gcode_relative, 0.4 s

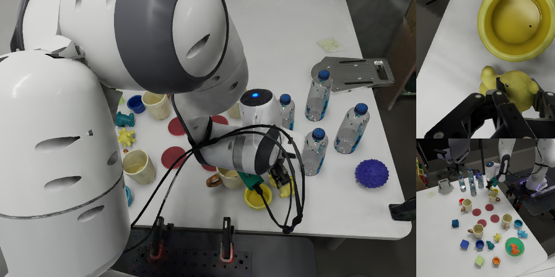R 370 -238 66, -12 -15 -98, 85 49 -18, 33. Camera 16 -196 856, 53 18 -83, 8 -98 -17

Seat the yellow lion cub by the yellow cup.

G91 G1 X0.5 Y-0.3 Z0.3 A0.0 B0.0 C0.0 S0.2
